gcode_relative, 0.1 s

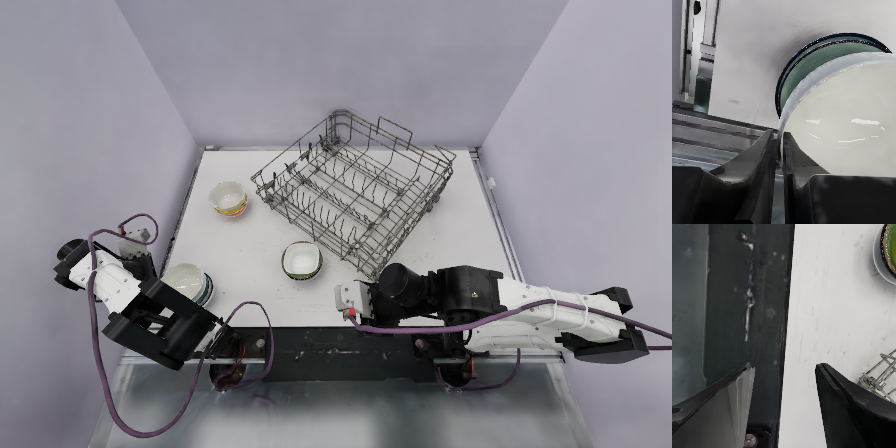R 31 -46 225, 0 70 -72, 100 7 6, 44. L 127 482 125, 33 3 -94, 28 -96 6, 4. Camera -111 10 853, 51 0 -86, 0 -100 0

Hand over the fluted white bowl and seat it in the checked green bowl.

T1 G91 G1 X0.0 Y0.0 Z0.0 A0.0 B0.0 C0.0 S44.7
T2 G91 G1 X0.0 Y0.5 Z-2.3 A0.0 B0.0 C0.0 S0.0
